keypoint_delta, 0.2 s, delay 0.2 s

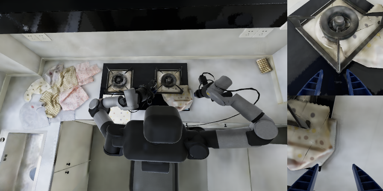R 325 1024 301, -4 98 21, 98 0 17, 53. L -2 1046 355, 47 74 47, 70 1 -72, 36. Camera 1196, -7 96 28, 100 7 0

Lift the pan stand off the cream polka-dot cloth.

R500500500505500501496500499 L508499495497503499505503494
